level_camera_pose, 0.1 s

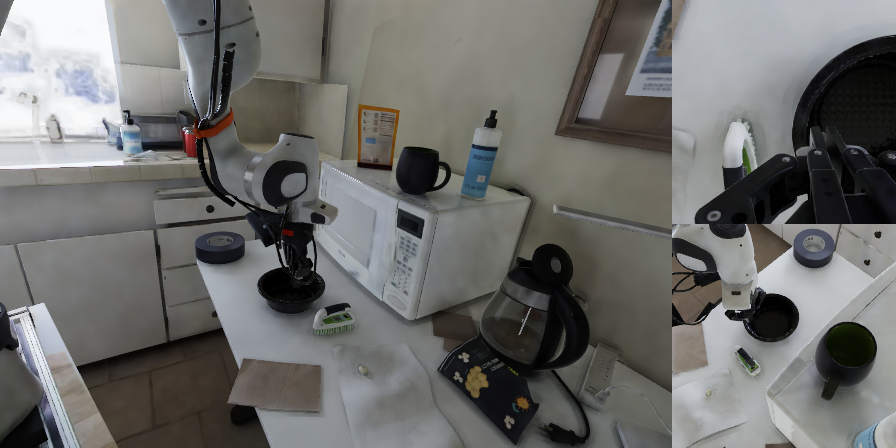R -59 436 684, 3 100 1, -47 1 88, 7. Camera 540, 3 38 93, 100 -9 0
R485609421503600501453501588007

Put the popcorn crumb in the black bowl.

R483618432500600500454500589000
